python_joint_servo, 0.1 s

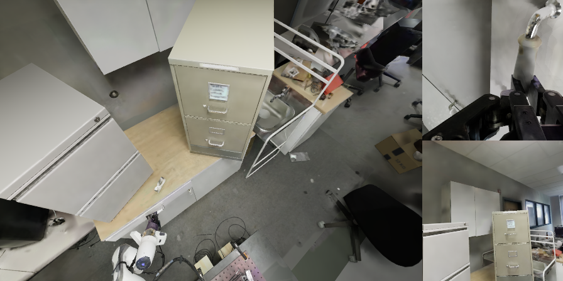R joints 62 81 -29 -81 122 203 28, 630 193 -80, 67 -32 -67, 72 5 70, 12. Camera 284 -8 1178, 42 -28 -86, -55 -83 0
arm.servo_j([1.074, 1.417, -0.502, -1.416, 2.124, 3.546, 0.489])
arm.gripper.move(0.012)

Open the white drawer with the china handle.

arm.servo_j([1.197, 1.300, -0.506, -1.670, 2.170, 3.452, 0.490])
arm.gripper.move(0.000)
